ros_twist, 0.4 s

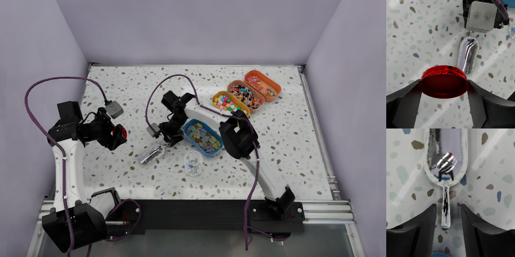R 288 118 25, -38 52 -77, 81 59 0, 34. L 238 280 198, 54 -54 -64, -70 -72 2, 64. Camera -170 11 974, 48 0 -88, 0 -100 0

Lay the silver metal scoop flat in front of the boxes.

right_twist: {linear: {x: 0.000, y: -0.001, z: 0.000}, angular: {x: 0.00, y: 0.00, z: -0.01}}
right_gripper: {position: 0.000}
left_twist: {linear: {x: 0.000, y: 0.000, z: 0.000}, angular: {x: 0.00, y: 0.00, z: 0.00}}
left_gripper: {position: 0.023}
